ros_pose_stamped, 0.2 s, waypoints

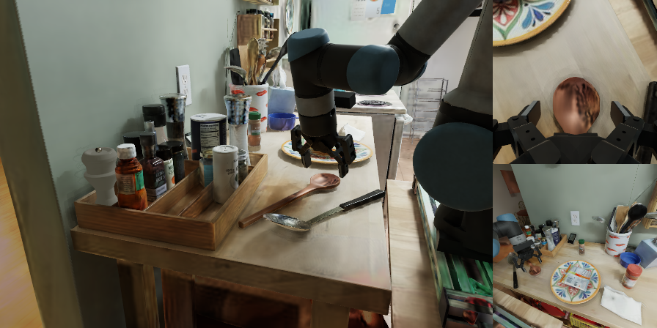R 301 -72 44, -9 -33 -94, -96 27 0, 85. Camera 128 645 311, 44 -84 -34, -89 -46 0
pose: {position: {x: 0.3010, y: -0.0721, z: 0.0440}, orientation: {x: 0.593, y: -0.786, z: 0.104, w: 0.138}}
gripper: {position: 0.0847}

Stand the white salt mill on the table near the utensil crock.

pose: {position: {x: 0.3520, y: -0.0895, z: 0.0784}, orientation: {x: 0.592, y: -0.797, z: 0.069, w: 0.098}}
gripper: {position: 0.0845}
